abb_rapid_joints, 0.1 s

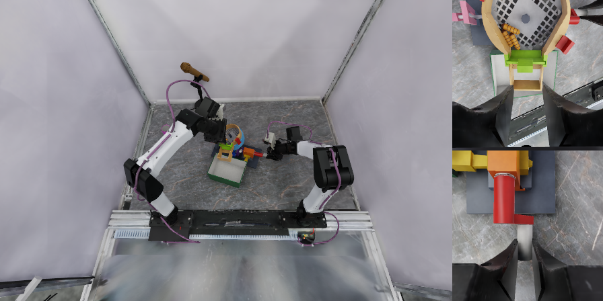R joints 5 99 48 -12 -44 -55, 329 -172 38, 25 72 -64, 95 -32 1, 17. L joints -35 94 96 -61 5 -22, 295 64 241, 37 -37 -85, -30 -92 26, 35. Camera -173 0 971, 50 5 -87, 1 -100 -5
T_ROB_R: MoveAbsJ [5.4,98.8,47.9,-12.5,-43.6,-54.7], vmax, fine, tool0;
T_ROB_R: g_MoveTo 17.5;
T_ROB_L: MoveAbsJ [-34.8,93.8,96.4,-61.4,4.9,-21.6], vmax, fine, tool0;
T_ROB_L: g_MoveTo 35.4;

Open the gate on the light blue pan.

T_ROB_R: MoveAbsJ [4.2,100.2,51.5,-14.4,-45.0,-57.9], vmax, fine, tool0;
T_ROB_R: g_MoveTo 0.0;
T_ROB_L: MoveAbsJ [-34.8,93.8,96.4,-61.4,5.0,-21.6], vmax, fine, tool0;
T_ROB_L: g_MoveTo 35.5;
